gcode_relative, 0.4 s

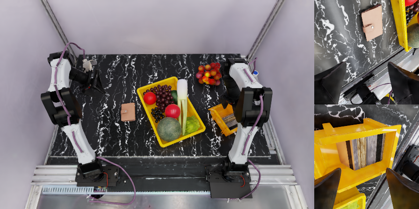R 293 -348 109, -32 -40 -86, -80 -37 47, 77. L 365 320 161, 9 -58 -81, -11 -81 57, 73. Camera -172 14 963, 50 1 -86, 0 -100 -1

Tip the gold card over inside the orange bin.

T1 G91 G1 X-6.0 Y-2.7 Z-24.2 A-0.1 B0.0 C0.3 S82.1
T2 G91 G1 X1.0 Y0.6 Z-0.5 A0.4 B-0.2 C0.0 S71.5
